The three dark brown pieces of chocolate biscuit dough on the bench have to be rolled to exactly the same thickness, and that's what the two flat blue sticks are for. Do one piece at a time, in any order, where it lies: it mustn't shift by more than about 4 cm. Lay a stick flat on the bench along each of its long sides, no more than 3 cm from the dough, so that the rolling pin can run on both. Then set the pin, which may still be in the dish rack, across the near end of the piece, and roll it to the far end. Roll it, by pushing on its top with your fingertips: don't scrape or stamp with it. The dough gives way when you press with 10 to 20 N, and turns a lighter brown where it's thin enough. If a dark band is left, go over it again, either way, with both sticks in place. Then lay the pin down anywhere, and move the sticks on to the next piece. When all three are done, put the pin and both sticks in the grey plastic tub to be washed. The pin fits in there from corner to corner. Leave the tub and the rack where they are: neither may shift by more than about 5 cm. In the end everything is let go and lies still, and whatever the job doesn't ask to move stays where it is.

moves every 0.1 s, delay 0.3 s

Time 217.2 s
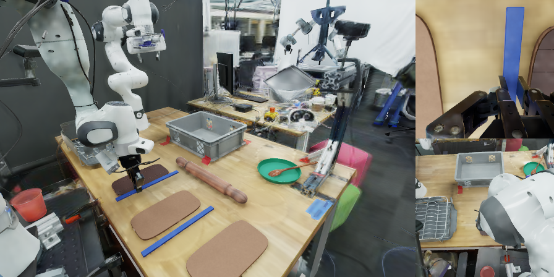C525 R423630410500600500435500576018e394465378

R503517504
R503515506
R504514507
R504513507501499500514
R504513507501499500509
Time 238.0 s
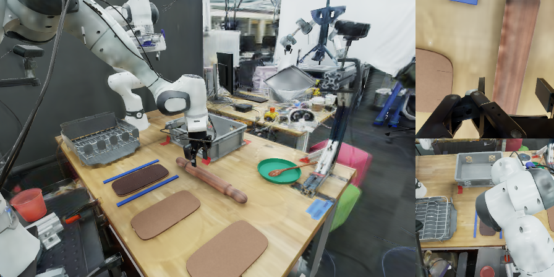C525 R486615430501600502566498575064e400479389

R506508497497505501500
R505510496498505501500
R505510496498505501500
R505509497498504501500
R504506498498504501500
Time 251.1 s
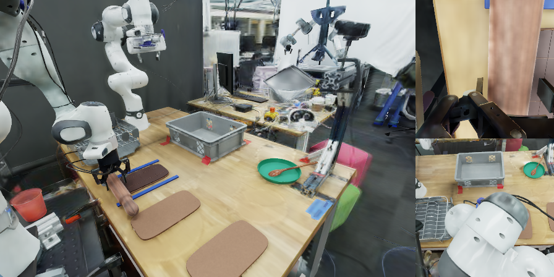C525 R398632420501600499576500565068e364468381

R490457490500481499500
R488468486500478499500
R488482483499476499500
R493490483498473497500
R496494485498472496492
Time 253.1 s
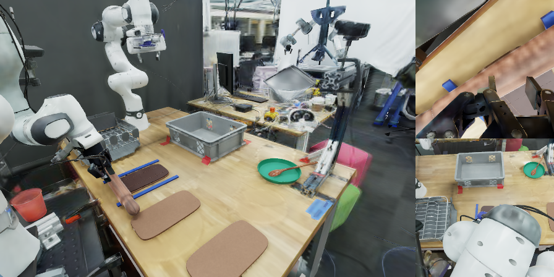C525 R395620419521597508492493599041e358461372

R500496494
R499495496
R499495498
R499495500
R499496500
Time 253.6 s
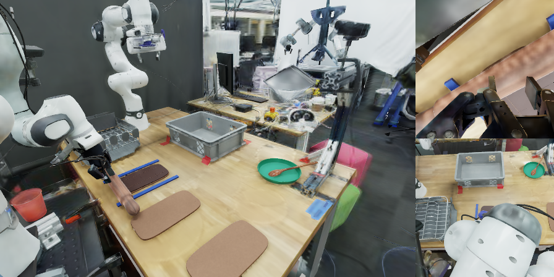C525 R395621417521597508490494599041e359461372

R500498500
hold
hold
R501502500
hold
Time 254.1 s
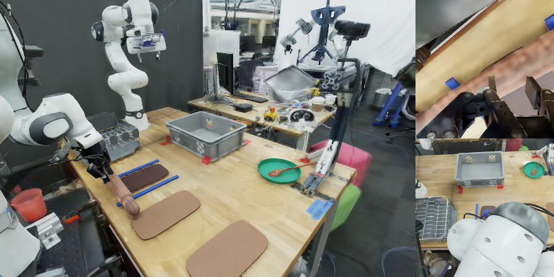C525 R394619417520598509489493599041e360459370

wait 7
R500505501
R499509501
R500512501
R500514502
R502513504
R502511505
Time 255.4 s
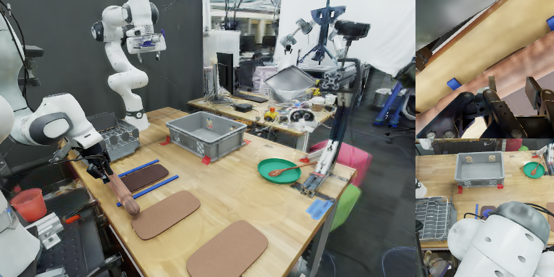C525 R394619416519598508489494599041e360459370

R501510506
R501509506
R500509506
R500509505
R500511505
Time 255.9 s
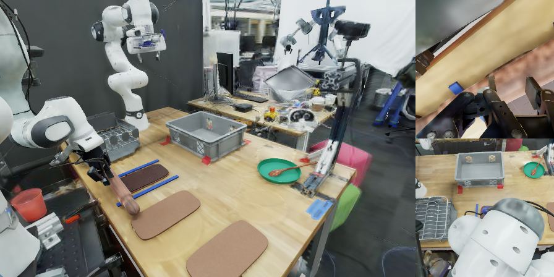C525 R394622416519598507489495599041e362461373

R500512505
R501514505
R500517504
R499520503
R499524502
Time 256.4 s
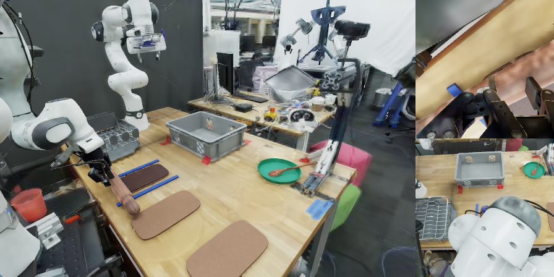C525 R395623416519598508489494599041e363462375

R498525501
R497526500
R497526499
R496526498
R501523502
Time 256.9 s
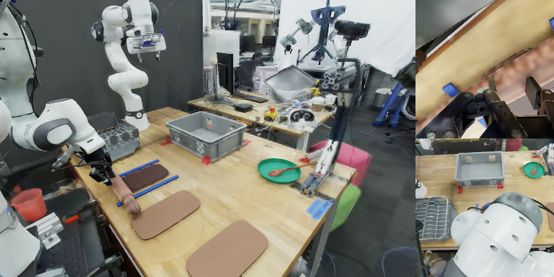C525 R395623417519598511489491599041e365462376

R506520506
R509520509
R511520511
R513520512497500499500
R512520511497500499500
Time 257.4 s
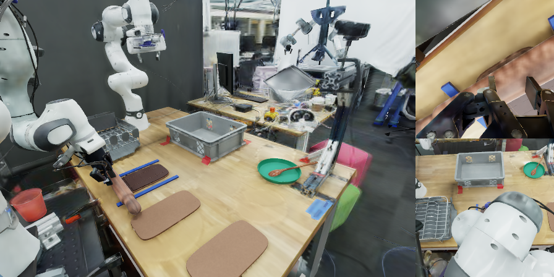C525 R396623418519598511489491599041e366462376

R511520509496500500500
R509519507496500500500
R507519506496500500500
R500500500500500500500
R500500500
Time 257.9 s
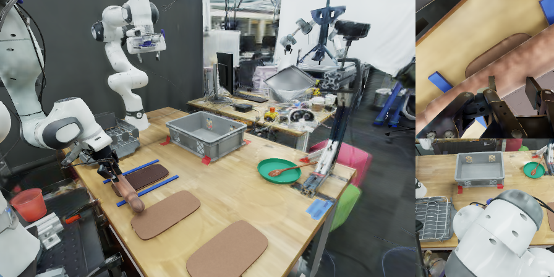C525 R401623422520597512490490599041e367463377

R498500498
R498500498
R498500498
R500499500498500500500
R501498502496499500500
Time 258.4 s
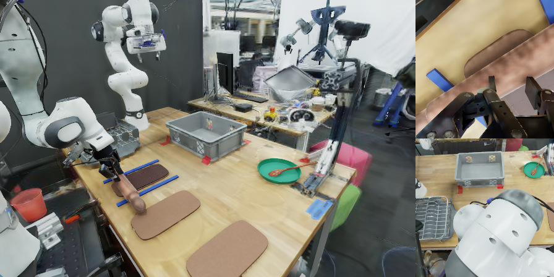C525 R401623423520597512490490599041e367463377

R501500502496499500500
R499501504
R498504504
R499506503
R500508503
R500511503
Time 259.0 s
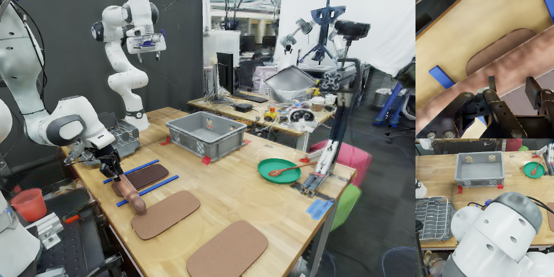C525 R402623423520598509488494599041e366463377

R500514503
R500517503
R502518504
R503520506
R505520507
R506519508
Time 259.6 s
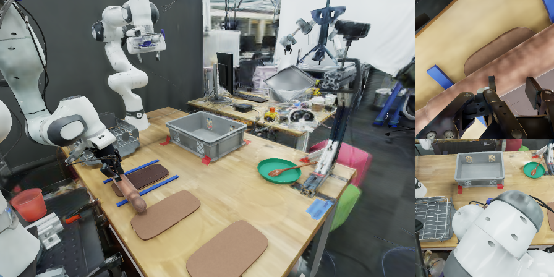C525 R403623423520598510488492599042e367463377

R509519510
R511519512
R515519515
R519518518
R520518519
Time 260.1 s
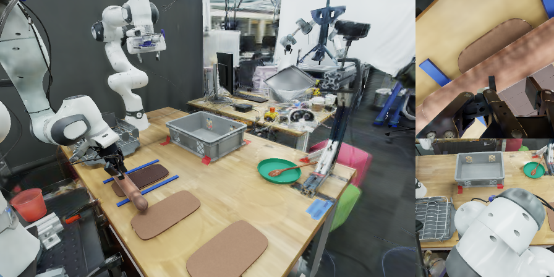C525 R405622426520597511489491599042e369464378

R520519519
R516517515
R511516511
R505509505
R501501502
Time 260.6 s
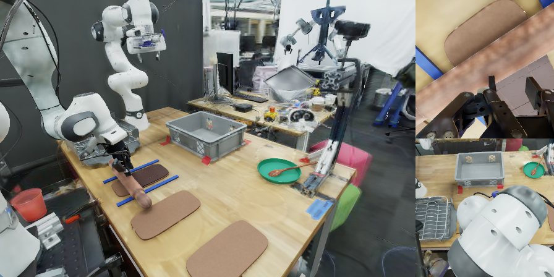C525 R411622431519597511489491599042e371464379

R498493500
R498485500
R497486502
R495488503
R494492502
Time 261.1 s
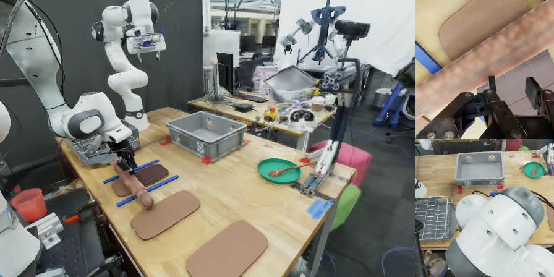C525 R414621432521598508488494599041e370465380

R495494500
R495495500
R495496500
R495496500
R496497499
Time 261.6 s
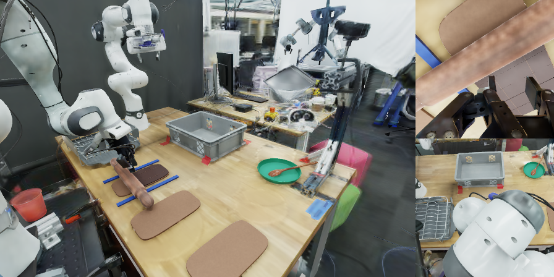C525 R414619433521597508487494599041e367464378

R498498498
R499499498
R500500498
hold
hold
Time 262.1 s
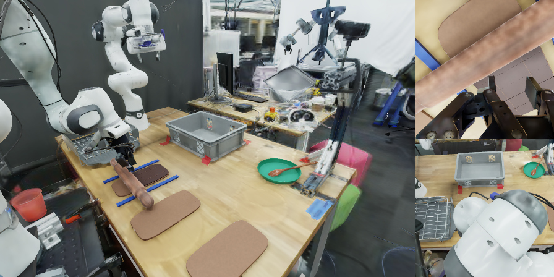C525 R413618433520598508489494599041e367463377

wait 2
R489502491
R477503482501500500500
R475503480
R474506481
R477508483
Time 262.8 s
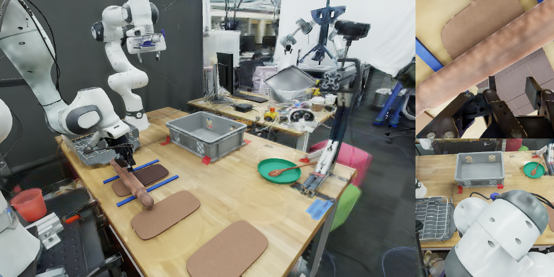C525 R411619431520598507489495599041e367463377

R486509490
R493509495
R500508500502502500500
R504508502502503500500
R505508502502502500500
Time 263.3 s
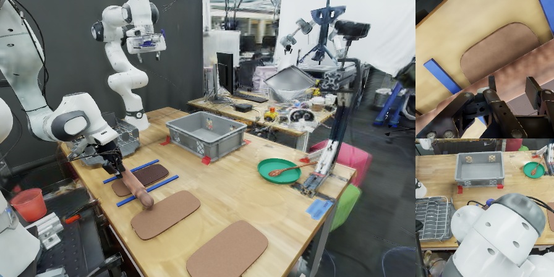C525 R403621425519598508487495599041e365462376

R504509503
R503509503
R503510503
R503512503
R504514503
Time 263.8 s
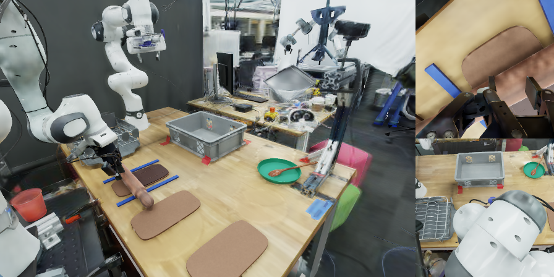C525 R402622424518598508489494599041e367463377

R505517502
R505520502
R511520508
R516519514
R520517517
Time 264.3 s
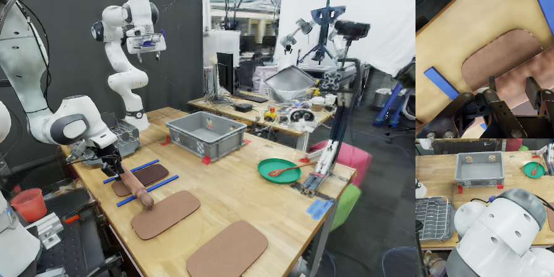C525 R402624424518598509489493599041e369463378

R522517519
R520517517
R517517514
R517518513497499498500
R517518513497499498500
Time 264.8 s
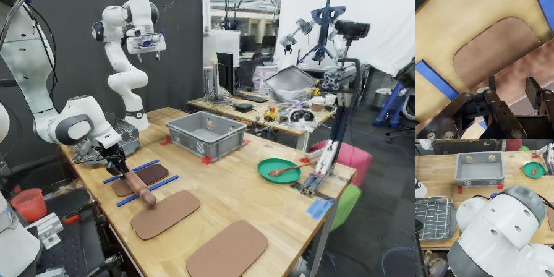C525 R406623427518598511490491599041e371464379

R517518513497498498500
R516518512497498498500
R515518511497497499500
R515517510497497499500
R517517512497498499500
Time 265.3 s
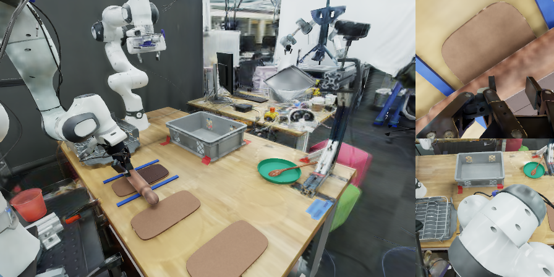C525 R410623431519598511491490599041e372465380

R520516515497498499500
R524515517497498499500
R526515519497498499500
R525516518497498499500
R523516517497498499500
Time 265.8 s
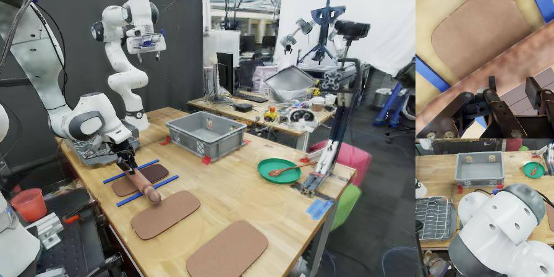C525 R414623435519598511491491599041e373466381

R520515514498497499500
R519514513498497498500
R515507510498497498500
R512501507498498499500
R508492506498498499500
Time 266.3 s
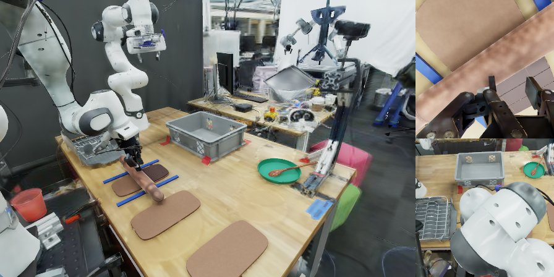C525 R419622439518598510491491599041e374467382

R505486505
R501487505
R499491505
R499497503
hold
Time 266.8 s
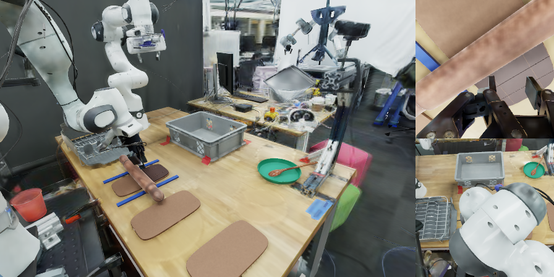C525 R423619440520598509491493599041e374466382

R501502500
R501502500
R501502500
R502502501
R502502501
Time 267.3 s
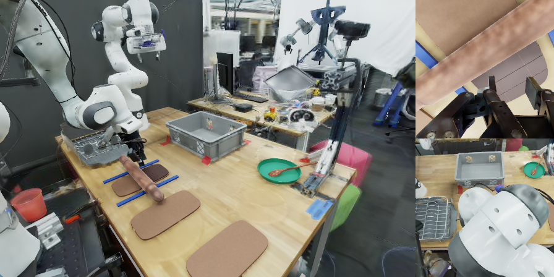C525 R422617441519598509490492599041e373465380

R502501501
R502501501
R502501501
R501501501
R501502502
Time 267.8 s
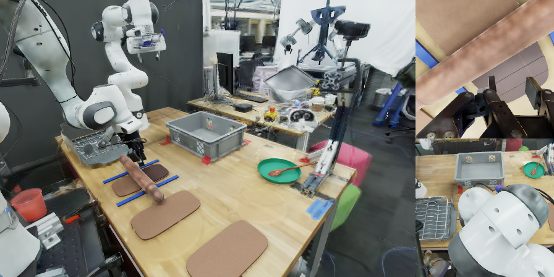C525 R422618441519598509489493599041e372465380

R501502502
R490503492
R478505483
R470507476
R466510473
R466510474
R475509481503502499500
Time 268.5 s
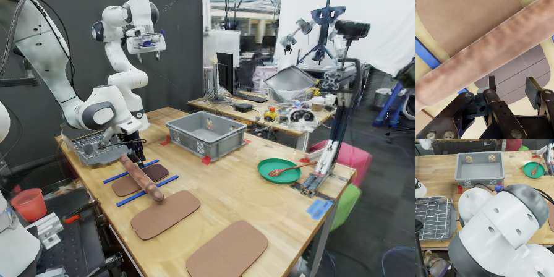C525 R420619438519598508488495599041e372465380

R485507487503503499500
R493505493503503499500
R497504496503504499500
R499505497503504499500
R499506497502504499500
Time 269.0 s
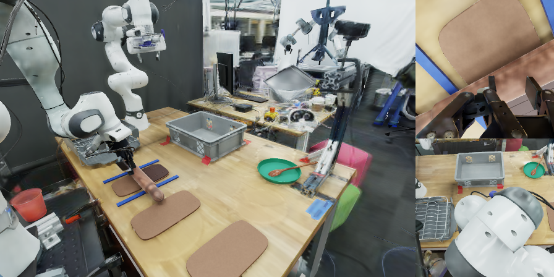C525 R412623432519598508485495599041e370465380

R498507497502504499500
R498507498502504499500
R498509498502504499500
R498511498502503499500
R498514498502503499500
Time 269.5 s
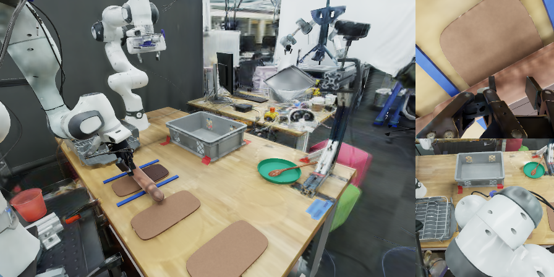C525 R412623432519598508486495599041e370466381

R497518497502503499500
R502519501
R507521505
R511520508
R515520511
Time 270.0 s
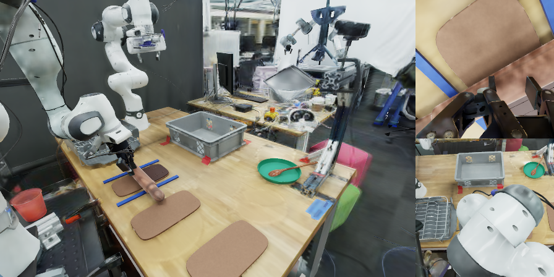C525 R412623433519598510487492599041e372466381

R514520510
R511520507
R508520504496500500500
R505519501496500500500
R506519502496500500500
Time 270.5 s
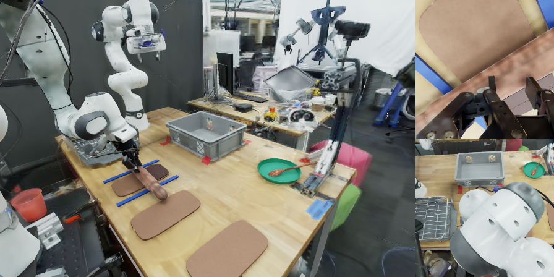C525 R418623438520597513489489599042e375467383

R507519503497500500500
R509519505497500499500
R510519505497501499500
R512519507497501499500
R515518510497500499500
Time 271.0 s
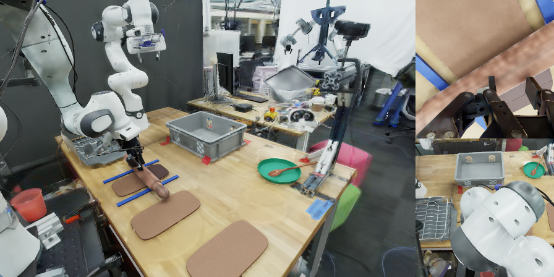C525 R421622440519597512489490599042e376468383

R519518513497500499500
R522518515
R521518514
R518519512
R513517507497500499500
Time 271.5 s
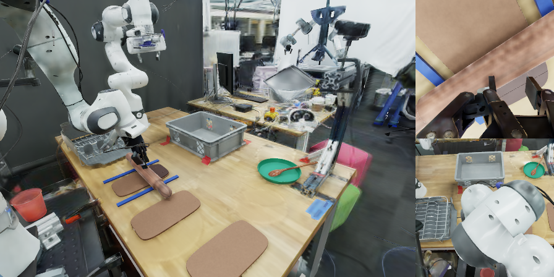C525 R425622444518598511489491599042e377469384

R508515504497500499500
R503507499
R500500496
R498491495
R497483496
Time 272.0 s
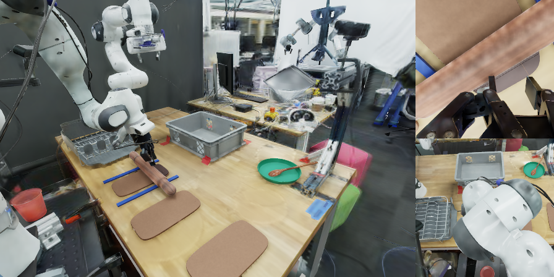C525 R431622449519598511489491599041e379471386

R495484498
R493486499
R492490498
R493493497
R494495496
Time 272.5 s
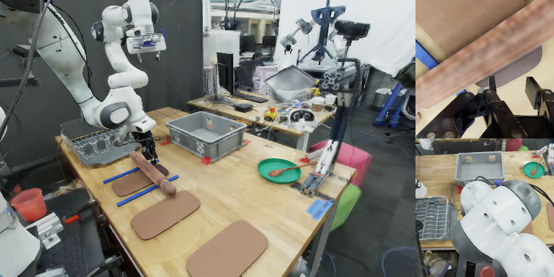C525 R432620449520598509488493599041e377471386

R495497495
R497498496
R499499498
hold
hold
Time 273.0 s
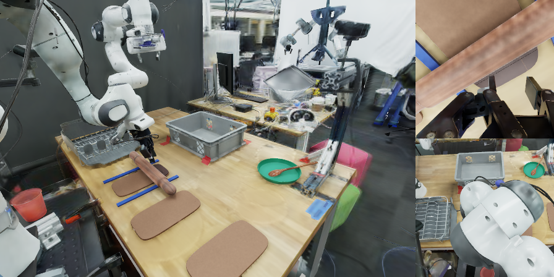C525 R431618448520598509489493599041e376469384

R501501502
R501501502
R501501502
R501501502
R501501502
R501501502
R501501502
R490503492
R478505482
R475506479
R473508478
R474509479
R482508486
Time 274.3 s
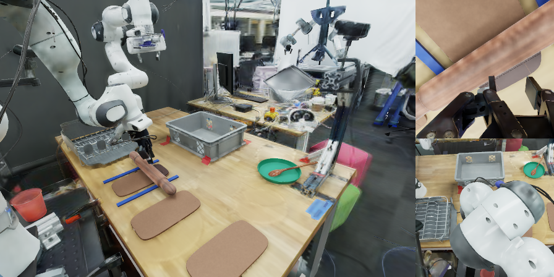C525 R429619446520598508489494599041e375469384

R489507490
R495505495
R498505497
R499506498
R500506498
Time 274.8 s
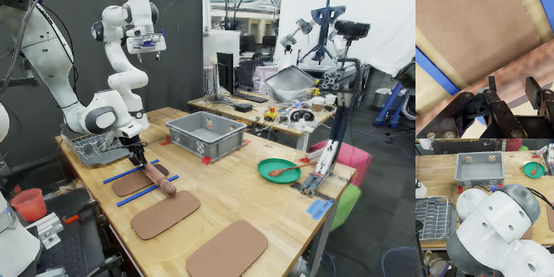C525 R422622441521598508487495599041e373469384

R500507498
R500508498
R500510498
R500512498
R501515498
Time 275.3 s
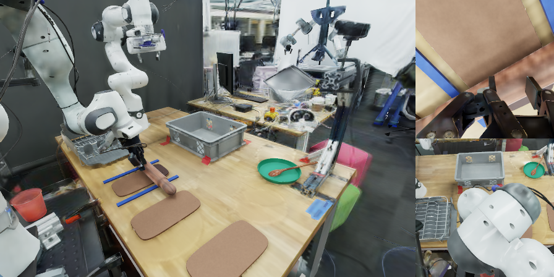C525 R421623441520598508488494599041e374469384

R502518498
R507519503
R512520506
R516520510
R520519513
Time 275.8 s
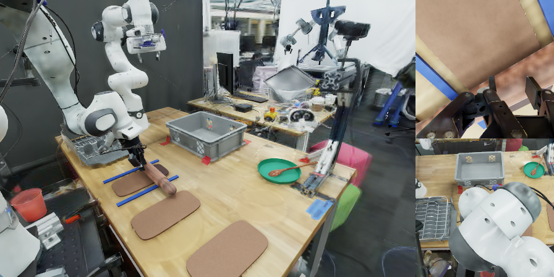C525 R421623441520598510489492599041e375469384

R520519513
R518519511
R516520509497499500500
R513520507497499501500
R512519505496498501500
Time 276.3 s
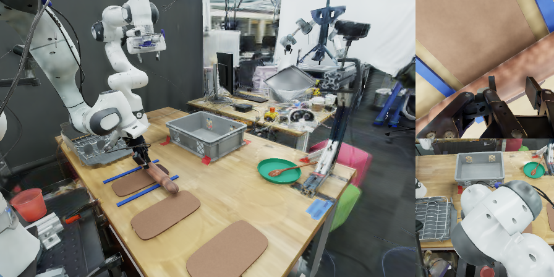C525 R426623445520597512490490599041e377470385

R511519504496498501500
R511519505496499501500
R513518506496499500500
R517518509496499500500
R520518512497498500500
